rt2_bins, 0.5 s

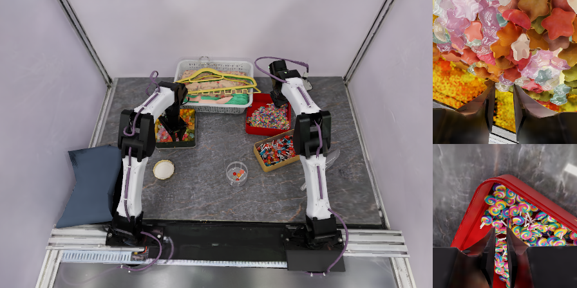R 558 -230 56, 38 -29 -88, -88 -40 -25, 12. L 394 200 25, -12 17 -98, 57 -79 -21, 21. Camera -182 -24 989, 50 5 -87, 3 -100 -4

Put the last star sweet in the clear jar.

0 128 129 128 127 128 128 219 129 128 128 128 128 128 191
